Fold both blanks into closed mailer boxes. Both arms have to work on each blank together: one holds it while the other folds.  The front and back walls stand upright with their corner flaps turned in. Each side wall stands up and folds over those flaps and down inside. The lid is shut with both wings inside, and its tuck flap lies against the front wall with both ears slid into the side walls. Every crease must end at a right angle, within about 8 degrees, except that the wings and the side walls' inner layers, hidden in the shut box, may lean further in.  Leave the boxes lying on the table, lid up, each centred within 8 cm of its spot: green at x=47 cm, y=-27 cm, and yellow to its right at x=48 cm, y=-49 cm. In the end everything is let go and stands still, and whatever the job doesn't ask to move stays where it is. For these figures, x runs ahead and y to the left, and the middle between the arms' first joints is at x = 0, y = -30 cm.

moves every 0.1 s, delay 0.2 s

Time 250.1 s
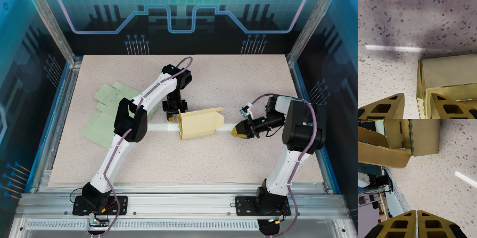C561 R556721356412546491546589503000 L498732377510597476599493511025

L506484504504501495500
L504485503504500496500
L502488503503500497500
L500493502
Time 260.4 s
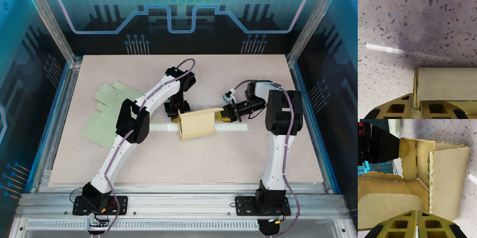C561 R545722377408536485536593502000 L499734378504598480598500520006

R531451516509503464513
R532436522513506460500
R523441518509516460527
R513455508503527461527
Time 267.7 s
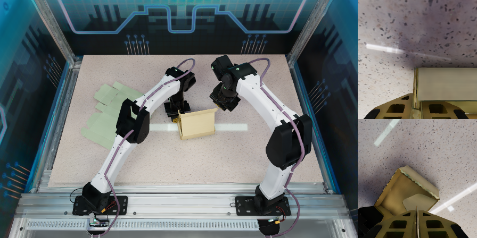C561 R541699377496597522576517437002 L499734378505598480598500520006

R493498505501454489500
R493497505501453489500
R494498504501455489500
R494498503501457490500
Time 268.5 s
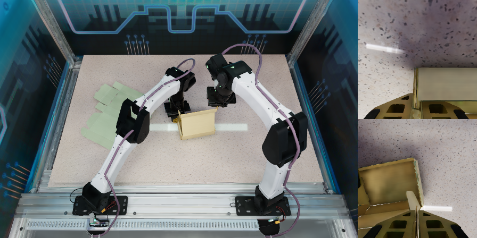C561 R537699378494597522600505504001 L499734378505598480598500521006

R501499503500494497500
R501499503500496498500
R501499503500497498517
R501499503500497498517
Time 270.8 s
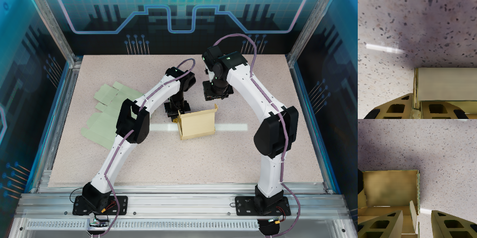C561 R535695385495597522599501516026 L499734378505598480598500521006

R502497499
R503502493497499500500
R500501495498498501500
R514502502496497507495
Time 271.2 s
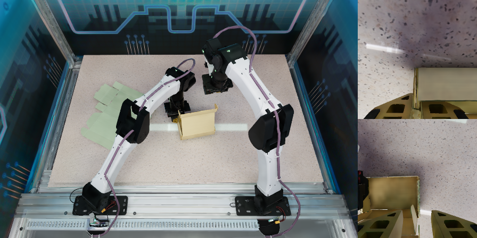C561 R535692388495597522599501516026 L499734378505598480598500521006

R529504507494496513495
R542505512492496518490
R543505512492495521490
R525511496491492528491
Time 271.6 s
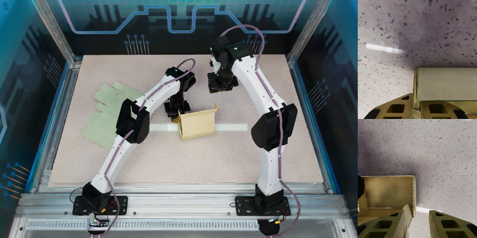C561 R545693392488598518599509515018 L499734378505598480598500521006

R507519482489489536493
R498524469487488540495
R496516468490489543495
R497507473494491545500
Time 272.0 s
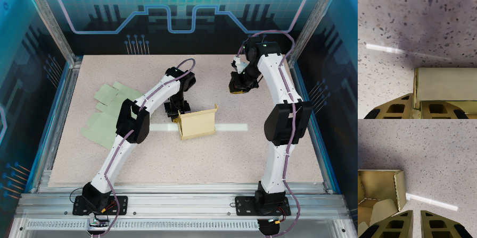C561 R558702388463593501592537511002 L499734378505598480598500521006

R498505475496493545500
R486508465495494543500
R473513453492493540500
R463512446491494538505
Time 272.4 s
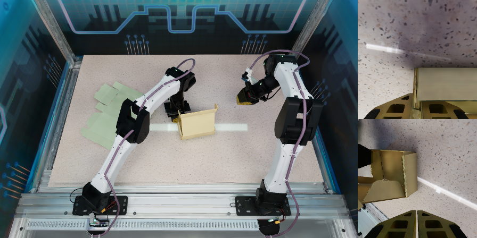C561 R562707383435576495575565512000 L499734378505598480598500521006

R461507448492496536500
R455500465495500527500
R449493481497502517500
R443488492500502511500
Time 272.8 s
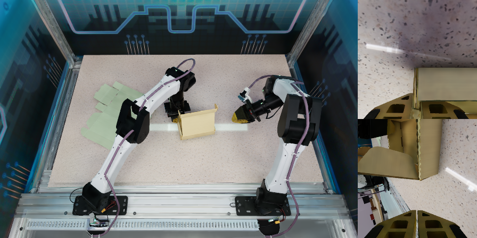C561 R555716365414549483549587505000 L499734378505598480598500521006

R442483495502502508500
R461480497501504507500
R478482498500504507500
R491485499499505506500
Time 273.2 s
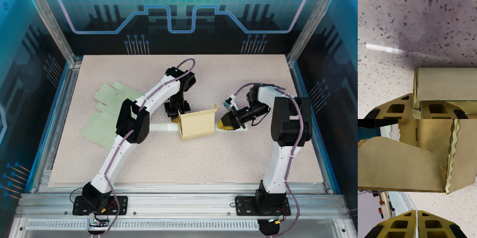C561 R540717362413546479545589507000 L499734378505598480598500521006

R495487497498504506500
R495486496498503506500
R495485496499503506500
R495485496499503506500
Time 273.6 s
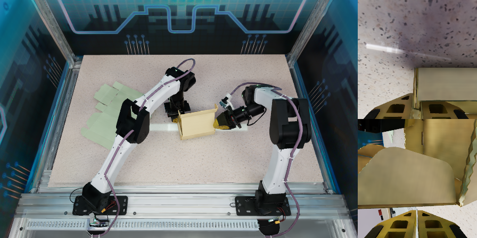C561 R537716363413545481545589507000 L499734378505598480598500521006

R495485496499503506500
R495487496499502505500
R497491498500501504500
R498496498
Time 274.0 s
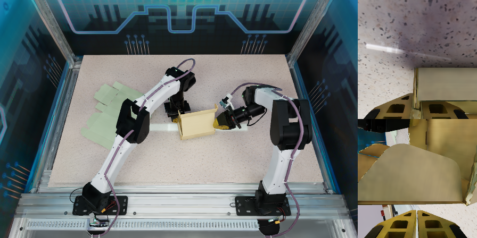C561 R537714362411542482542591506000 L499734378505598480598500521006

R499499498
hold
hold
hold
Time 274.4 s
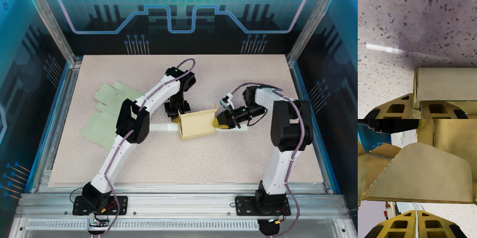C561 R536713362410540483540592505000 L499734378505598480598500521006

L500500500500500500518
L500500500500500500518
L500500500500500500511
hold
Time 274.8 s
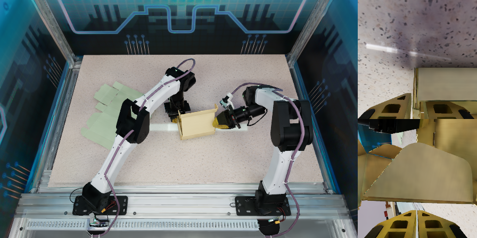C561 R536713362410540483540592505000 L499734378505598480598500521017

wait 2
L501500500
L502500501500500499500
L502493502501501495500
L502486503502501491500
L501481504502501489500
L502473505502501487500
L502462510505500485500
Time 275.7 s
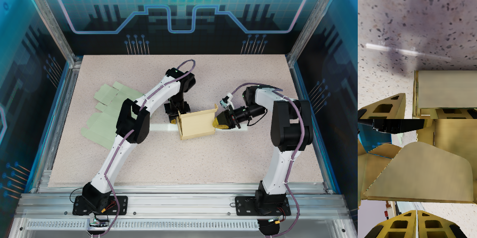C561 R536713362410540483540592505000 L499736377505598478598500520023

L502458510505500484500
L505463509506501486500
L509471508506502488500
L498474511509502482495
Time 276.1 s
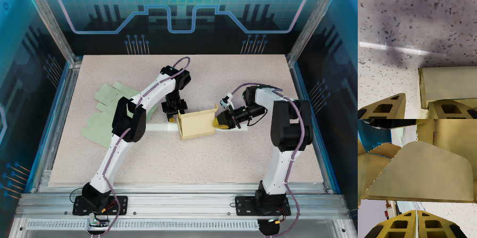C561 R536713362410540483540592505000 L498732379514597479597491521023

L486472516512502475495
L473467520514501470491
L471461530518500467493
R499503507 L481459531519501469492
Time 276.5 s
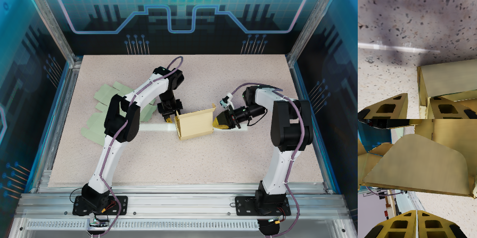C561 R536713362410540483540592505000 L491731378525594479595479523015

R498506514 L491460527517502472494
R497506516500500497500 L497461525516503474495
R498507517499501496500 L498461522515503475495
R498509514498501494500 L501465514513503481500
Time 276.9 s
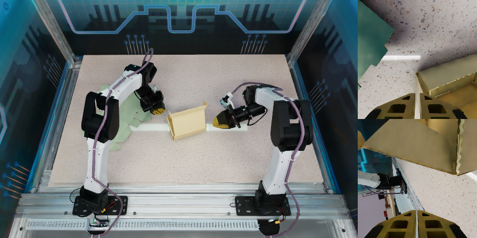C561 R536712363410540483540591507000 L482727386544589490588459525003

R497510514497501494500 L502469510511502487500
R496510516498501493500 L506472506510503490500
R495510518499501492500 L507473504509503492500
R495512518500501491500 L507474503508503493505
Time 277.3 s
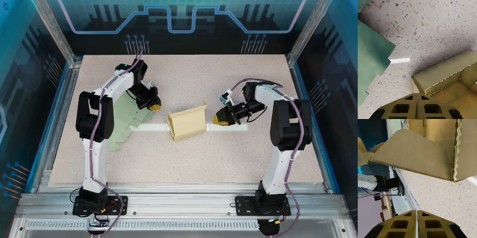C561 R536711366412545484544589507000 L479724390555584494582448523000

R495513520500501490500 L507475502508503493500
R496514521501501489500 L507475503508502493500
R496515523501501489500 L505477502507502494500
R496517523501502489500 L504484502505501496500
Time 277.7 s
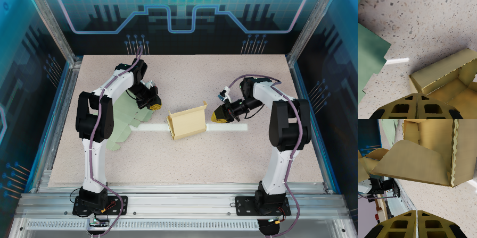C561 R535711368416551484550586508000 L480723390556582494581446521000

R496519523501502489500 L502494501502501498500
R495520522502502488500 L501502500
R495521523502502487500 L500504500
R495521523503502487500 L499504500
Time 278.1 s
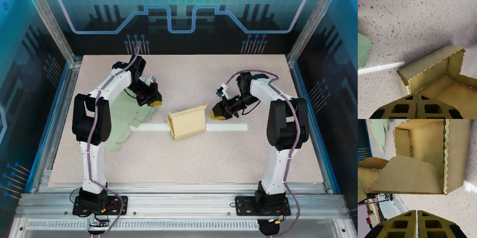C561 R534713372422560484560580510000 L482717390560580498579441517000

R495522523503502487500 L499504500
R496522522503503487500 L499504500
R496523521503503488500 L500504500
R495523521503503488500 L500504500
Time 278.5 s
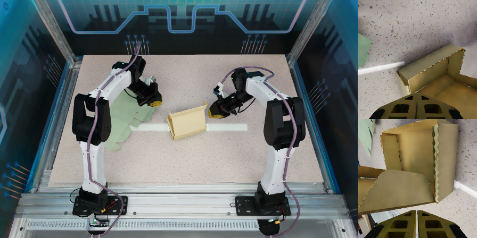C561 R533715374429568485567573512000 L482717390560580498579441517000

R495523522503503489500 L500504500
R495521521504502490500 L499504500
R495520520504502491500 L499504500
R495519519504503492500 L499504500
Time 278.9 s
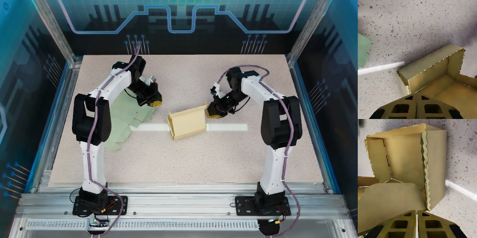C561 R532718375436576486575565513000 L482717390560580498579441517000

R495519519504503492500 L500504500
R495517518503503494500 L500503500
R495515517502502496500 L500503500
R496513517502503498500 L499503500
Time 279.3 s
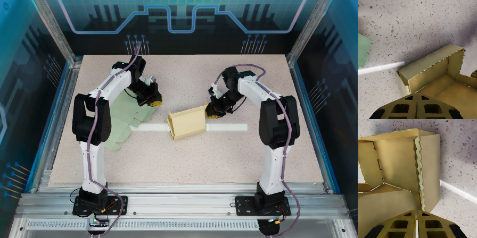C561 R531721376442581487579559514000 L482717390560580498579441517000

R496511516502503499500 L499503500
R496511514502502499500
R496511514502502499500
R496509513502502499500
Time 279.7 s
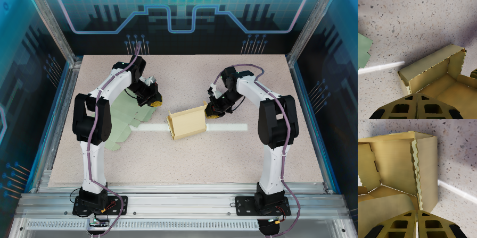C561 R531722377443581487580558513000 L482717390560580498579441517000

R497505509
R498501505
R499500503
hold
